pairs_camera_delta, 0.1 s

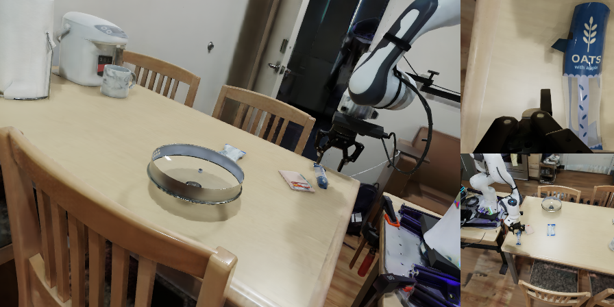R 307 37 976, -27 89 37, -94 -33 10, 63. Camera 363, 27 -89 -37

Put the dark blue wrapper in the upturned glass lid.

position x=-5 y=+2 z=+6 rotation rx=-0.1 ry=-0.7 rz=-0.2 grip=-1
